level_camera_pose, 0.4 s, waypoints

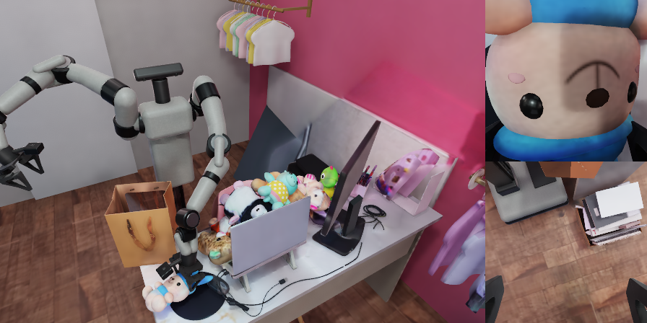R -702 604 778, 40 91 6, 14 0 -99, 89. L -205 939 622, -18 97 -18, -66 2 75, 89. Base. Camera 1013, 0 56 83, 100 0 0
R324651445540591506514500401089 L449735405482597482434502575089 B500500500

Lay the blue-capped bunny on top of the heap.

L448735406482597482434502575073
